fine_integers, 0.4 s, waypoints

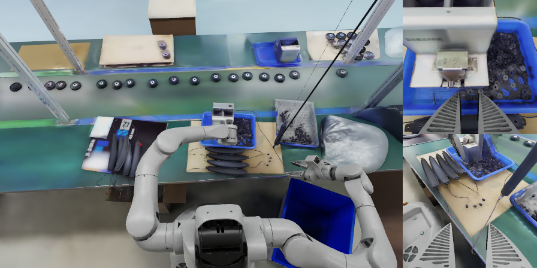R 364 -428 100, 40 49 -78, 77 -64 0, 69. L 571 -108 52, 37 -6 -93, -14 -99 0, 35. Camera -95 39 1341, 49 0 -87, -4 -100 -2
36379,-42796,10026,-24630,-11480,-8750,6871,57136,-10817,5197,30483,-2176,5887,3474

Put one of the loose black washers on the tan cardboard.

36352,-42803,10001,-24624,-11467,-8753,6960,57562,-10923,2314,30520,-1978,5907,2040
